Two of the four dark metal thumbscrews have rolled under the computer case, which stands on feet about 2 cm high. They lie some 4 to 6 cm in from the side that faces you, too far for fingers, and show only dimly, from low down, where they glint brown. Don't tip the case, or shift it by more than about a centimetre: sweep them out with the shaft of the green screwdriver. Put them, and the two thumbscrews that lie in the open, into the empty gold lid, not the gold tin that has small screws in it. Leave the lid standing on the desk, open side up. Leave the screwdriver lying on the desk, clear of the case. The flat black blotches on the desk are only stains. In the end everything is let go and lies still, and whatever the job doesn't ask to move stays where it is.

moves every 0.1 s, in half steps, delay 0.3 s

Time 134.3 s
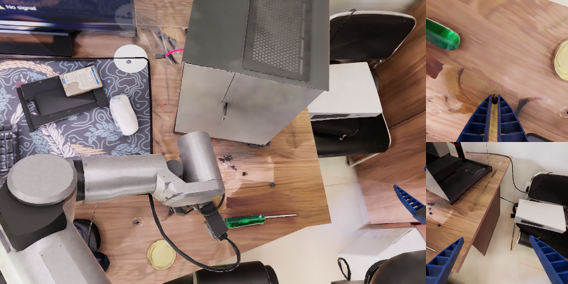C571 R649665284462557573589502545102e652621172 L517710264503598481421491440009e459615258

L480496466492492501492e484492485
L498502491
L501502496
L499502496
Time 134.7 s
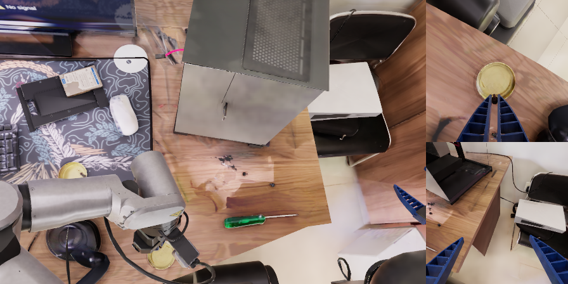C571 R649665284462557573589502545102e652621172 L500708243502593463433474431009e447609248

hold
hold
hold
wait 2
L500504498
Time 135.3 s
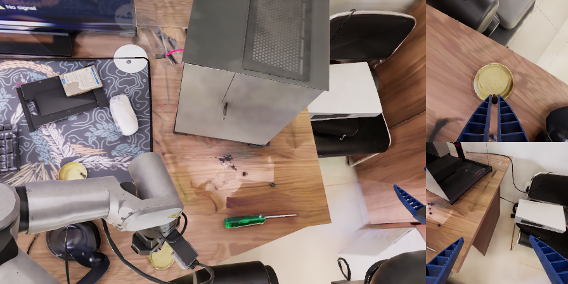C571 R649665284462557573589502545102e652621172 L500708243502593463433474430009e446609248

L499508494
L499514494
L500520498
L500514500
L500506500
L500502500500500500514
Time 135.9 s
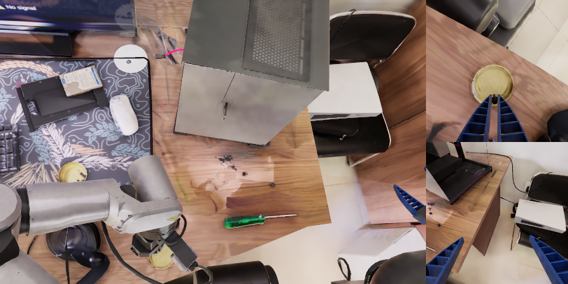C571 R649665284462557573589502545102e652621172 L499710242502593463433474430009e446610248

L500502502500500500510
L500502502500500500507
hold
hold
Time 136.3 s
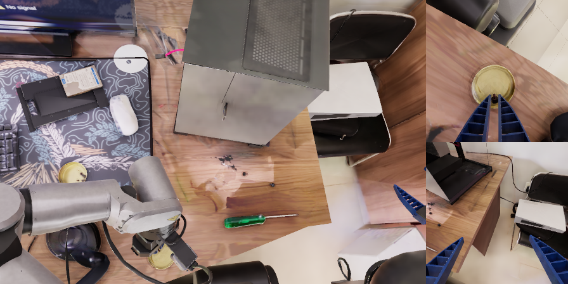C571 R649665284462557573589502545102e652621172 L499712242502593463433474430015e447611248

hold
L511460506500500500506
L521420510500500500506
L515440517
L504482511e504482509
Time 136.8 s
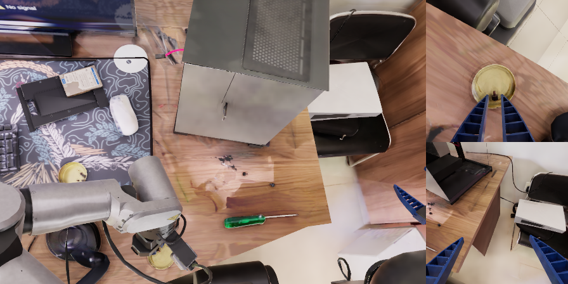C571 R649665284462557573589502545102e652621172 L500711241502593462433473430020e447611248

hold
hold
hold
hold
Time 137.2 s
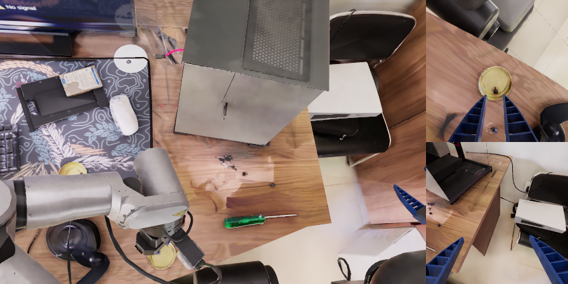C571 R649665284462557573589502545102e652621172 L502702243502593463433474430024e447606249

L515506517504498499500e507506507
L555522557514486492500e521528516
L609538607525470484500e536558523
L654540638531458475500e553582524
L681530647529448465500e564592518
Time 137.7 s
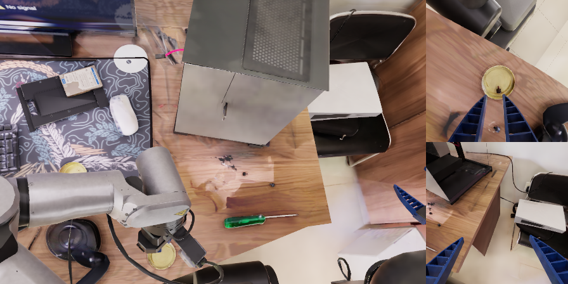C571 R649665284462557573589502545102e652621172 L505703246504594466435476428024e449608251

L679514643521442461500e568594508
L656502626515442462500e565586498
L619494595508450467500e554568492
L567496555502470480500e534542492
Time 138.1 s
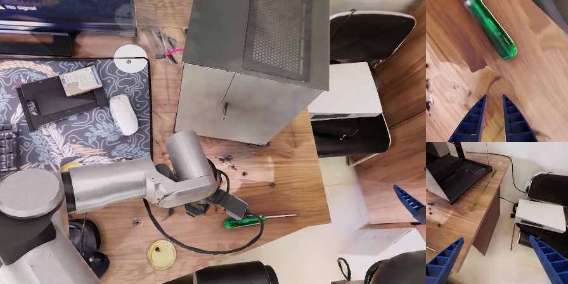C571 R649665284462557573589502545102e652621172 L537710275530595491461504408024e459622255

L525500521499488492500e515518497
L503502505
hold
hold
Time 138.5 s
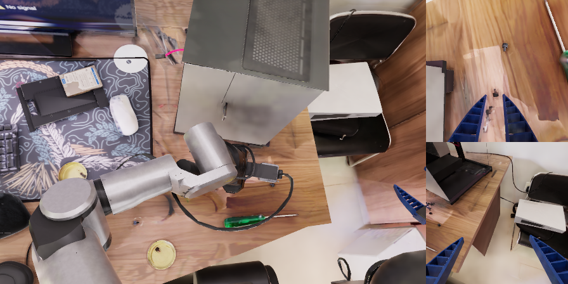C571 R649665284462557573589502545102e652621172 L557709292548588508490514401024e469634254

hold
L500512500
L502520500
L503524496
L503522496
L500516498
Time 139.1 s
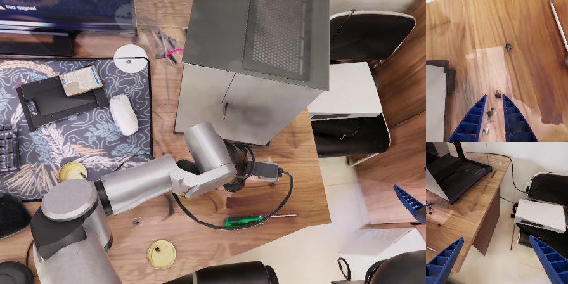C571 R649665284462557573589502545102e652621172 L558710293548587509492514401024e469635254

L500510498
L500506498500500500476
L501504496500500500476
L500504498500500502489
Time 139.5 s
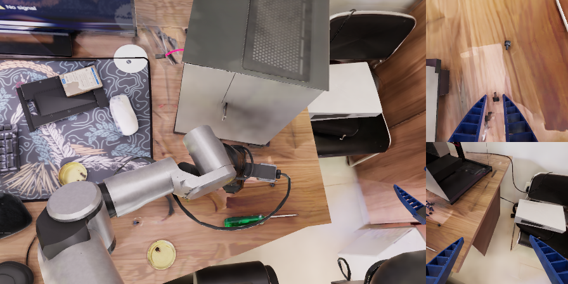C571 R649665284462557573589502545102e652621172 L558713293548587509492514401024e470637253

L498504498500502502492
L498502498500502502492
L498502498498500500492
L490464488
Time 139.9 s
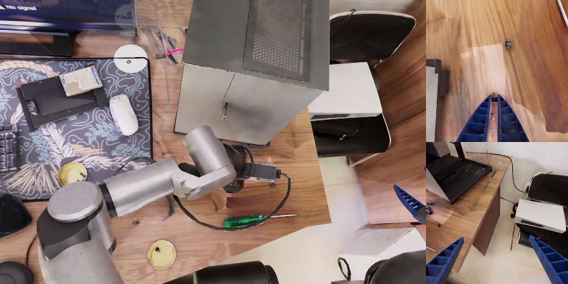C571 R649665284462557573589502545102e652621172 L558714293548587509492515401009e470637253

L481426482
L491442494
L500478502
hold
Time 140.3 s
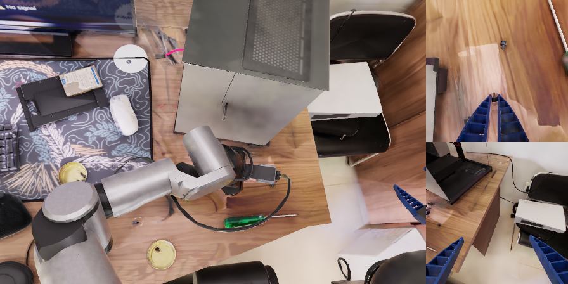C571 R649665284462557573589502545102e652621172 L556710291548588507492512401009e469635253

hold
hold
hold
L490502488501504504492e494494501
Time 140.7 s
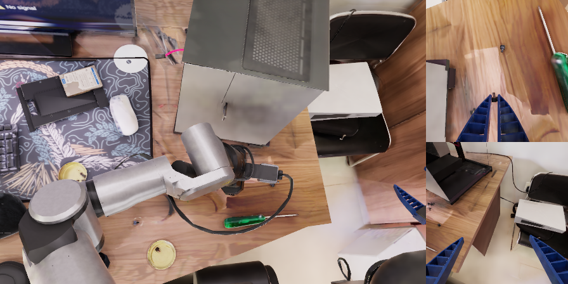C571 R649665284462557573589502545102e652621172 L556705290548587508492513401009e465632253

L456516451499514516492e478484496
L412528403495524530492e457470490
L373532363489532539492e442458483
L349524338484536542492e435448476
L339510332481534539492e436444472
L352494343481528535492e443446469
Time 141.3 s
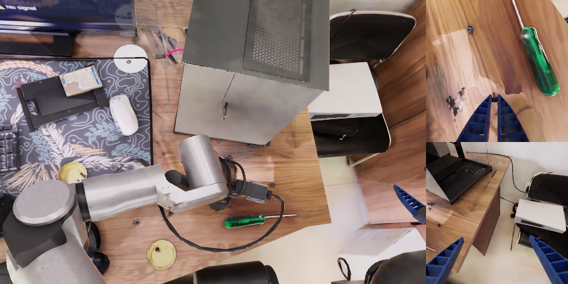C571 R649665284462557573589502545102e652621172 L543709276535594500478508403009e460628251

L381484373483522527492e458458474
L429484420489514516492e475474483
L473492471497504506492e491488494
L497496495
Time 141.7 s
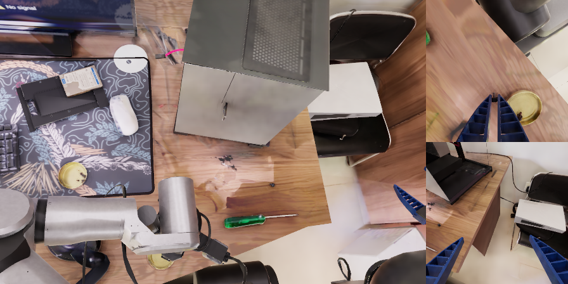C571 R649665284462557573589502545102e652621172 L512710243507598483457487410009e448618246

hold
hold
hold
hold
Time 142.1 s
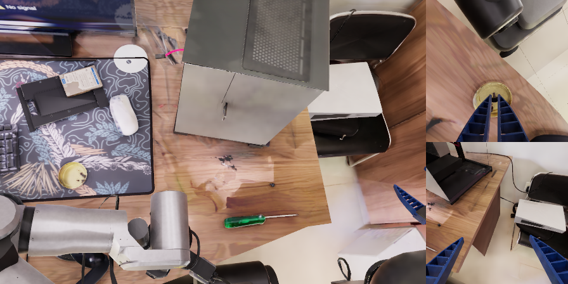C571 R649665284462557573589502545102e652621172 L505708236501598480455482412009e445615244

L502506500
L500512502
L500518502
L500522498e510504512
L501516496e510498514
L498506502
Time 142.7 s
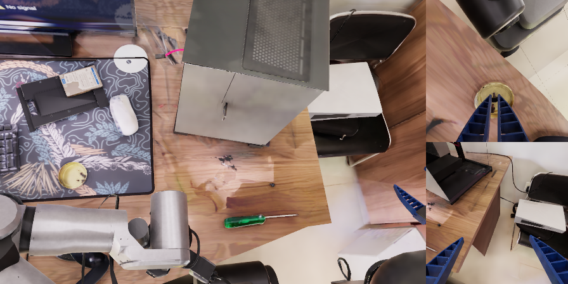C571 R649665284462557573589502545102e652621172 L506710237501598480455483412009e445615244

L500502502500502502514
L500502502500502500510
L500502500500500500507
hold
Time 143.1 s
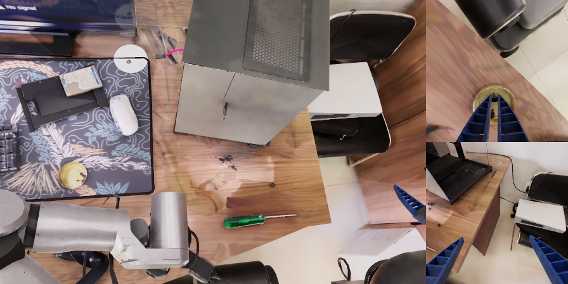C571 R649665284462557573589502545102e652621172 L506712237501598480455482413010e446615246

hold
hold
L509460506500500500505
L520420512500500500505
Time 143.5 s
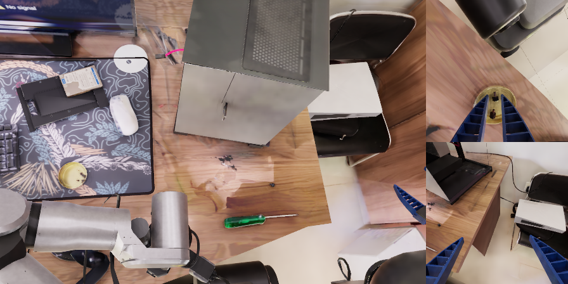C571 R649665284462557573589502545102e652621172 L506712237501598480455482413019e447615246

L519442518
L506482511
hold
hold
hold
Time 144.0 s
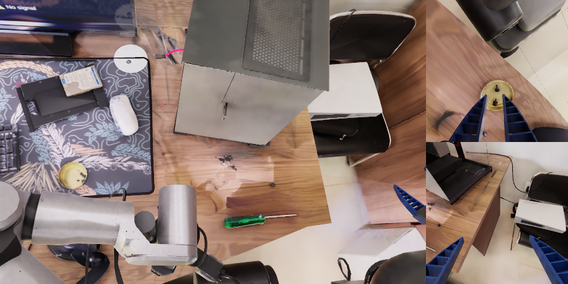C571 R649665284462557573589502545102e652621172 L508703238501598479455482413023e447611248

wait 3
L484510530506480501500e483496481
L429532587522438504500e449486436
L360544619532410512500e429470400
L352532587526426515500e445470413
L425512533511468506500e477484457
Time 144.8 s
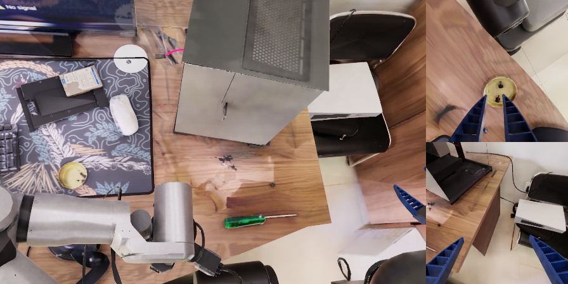C571 R649665284462557573589502545102e652621172 L505704244503599485466487407023e445609245

L485504503502494500500
hold
hold
L501502496
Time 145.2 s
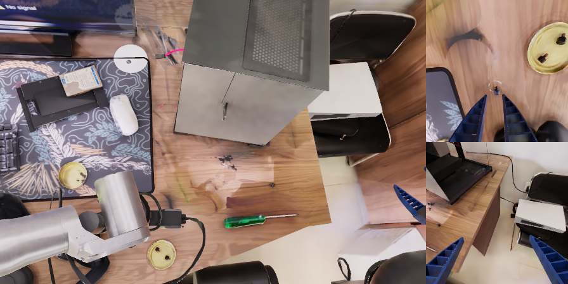C571 R649665284462557573589502545102e652621172 L484709258500600500505500400023e435605232

L501502496
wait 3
L498506498
L496512497
L496516497
L496514497
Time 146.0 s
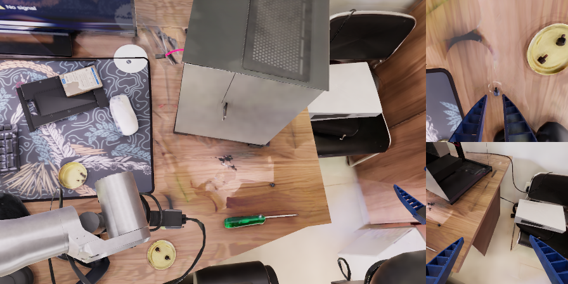C571 R649665284462557573589502545102e652621172 L485709258500600500505500400023e435605232

L498518498
L500520500
L500516500
L500510500
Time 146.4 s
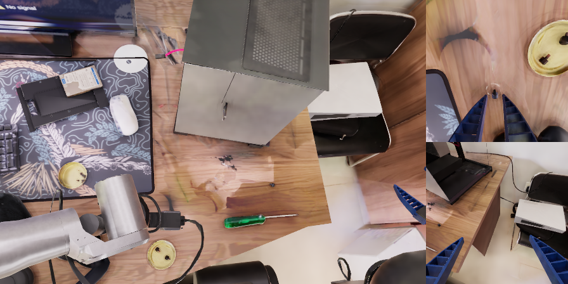C571 R649665284462557573589502545102e652621172 L484712258500600500505500400023e436607232

L500504500500500500477
L500502500500498500477
L498502502500498500490
L498500502500498500492
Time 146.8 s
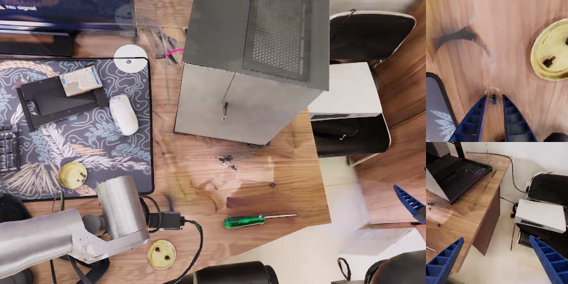C571 R649665284462557573589502545102e652621172 L484714257500600500505500400017e436608232

L498500500500500500492
L498500500500500500492
L508462491
L515424482
L513444496
L503482505
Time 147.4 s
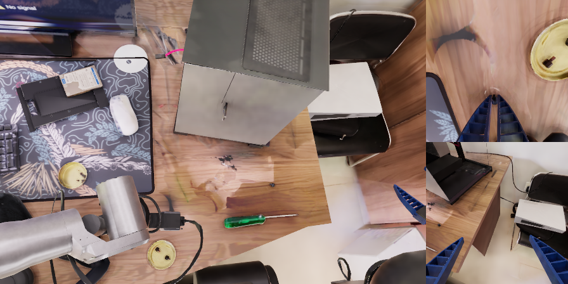C571 R649665284462557573589502545102e652621172 L484713257500600499506499400009e436608232

hold
hold
hold
hold
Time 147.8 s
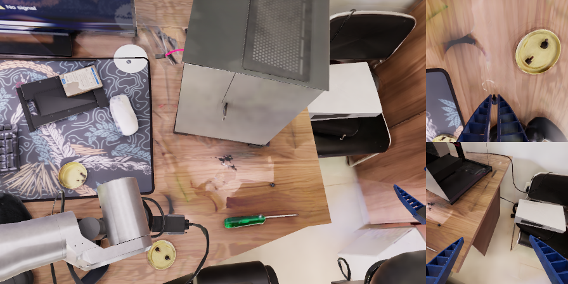C571 R649665284462557573589502545102e652621172 L486705255500600500505500400009e435604231

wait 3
L530510461489500492492e504514503
L580526383471500480492e509540506
L593526356465500477492e511548506
L550512416480502488492e506528501
L512502480494500497492
hold
hold
